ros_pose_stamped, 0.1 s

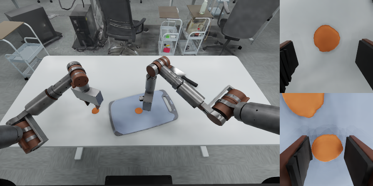R 576 -55 43, 0 1 -100, 98 -21 0, 35. L 570 264 63, 0 0 -100, -38 -93 0, 59. Base. Head 0 53. Camera 156 3 721, 60 -1 -80, -1 -100 1
right_pose: {position: {x: 0.5764, y: -0.0550, z: 0.0434}, orientation: {x: -0.777, y: -0.629, z: -0.003, w: 0.001}}
right_gripper: {position: 0.0345}
left_pose: {position: {x: 0.5696, y: 0.2642, z: 0.0626}, orientation: {x: -0.981, y: 0.191, z: 0.000, w: 0.002}}
left_gripper: {position: 0.0593}
base: {forward: 0.0000, left: 0.0000, turn_left: 0.000}
head: {pan: 0.000, tilt: 0.924}

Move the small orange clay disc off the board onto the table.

right_pose: {position: {x: 0.5795, y: -0.0666, z: 0.0451}, orientation: {x: -0.787, y: -0.617, z: -0.004, w: -0.001}}
right_gripper: {position: 0.0290}
left_pose: {position: {x: 0.5695, y: 0.2641, z: 0.0626}, orientation: {x: -0.981, y: 0.192, z: 0.000, w: 0.002}}
left_gripper: {position: 0.0597}
head: {pan: 0.000, tilt: 0.921}
